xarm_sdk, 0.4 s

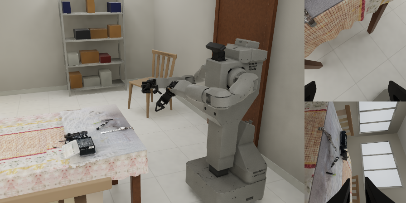R 511 -395 163, 65 76 -1, 7 -5 100, 19. L 525 -97 122, 43 -39 -81, -67 -74 0, 89. Base. Camera 1393 1639 879, -40 -85 -34, -90 43 0
right.set_servo_cartesian([510.7, -394.8, 163.0, 90.3, -5.2, 139.8])
right.set_gripper_position(180)
left.set_servo_cartesian([525.5, -96.9, 122.0, -179.8, -35.4, -42.3])
left.set_gripper_position(839)
base.move(0.0, 0.0, 0.0)

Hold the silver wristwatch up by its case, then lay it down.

right.set_servo_cartesian([510.8, -394.7, 162.9, 90.4, -5.1, 139.8])
right.set_gripper_position(186)
left.set_servo_cartesian([525.5, -96.9, 122.0, -179.8, -35.5, -42.3])
base.move(18.5, -7.5, 0.7)
